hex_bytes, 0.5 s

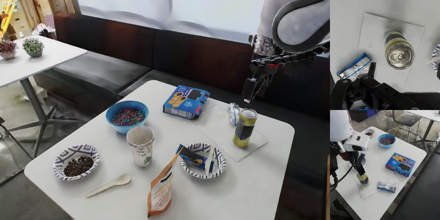R 283 387 547, 0 100 0, -71 0 -71, 88. Camera 584, -1 61 80, 100 1 0

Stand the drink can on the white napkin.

7F77FB7F7800800800010
